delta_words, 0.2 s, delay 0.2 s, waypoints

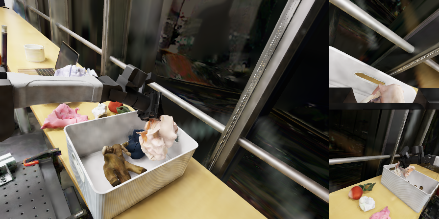R 70 367 547, 80 43 42, 60 -59 -53, 30. Camera 560, 11 49 87, 97 -22 0

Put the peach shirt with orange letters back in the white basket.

R right 9 down 22 away 2 ccw 1 close 11
